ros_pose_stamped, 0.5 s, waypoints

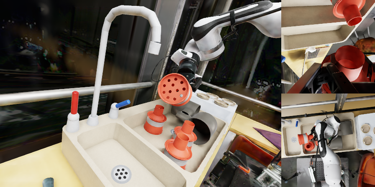R 560 82 274, -38 69 -62, -92 -30 24, 47. Camera 313 576 428, 64 -69 -34, -66 -72 23
pose: {position: {x: 0.5605, y: 0.0819, z: 0.2736}, orientation: {x: -0.695, y: 0.571, z: 0.407, w: 0.160}}
gripper: {position: 0.0466}

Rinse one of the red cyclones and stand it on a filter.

pose: {position: {x: 0.5502, y: -0.0894, z: 0.2922}, orientation: {x: -0.707, y: 0.657, z: 0.262, w: 0.022}}
gripper: {position: 0.0060}
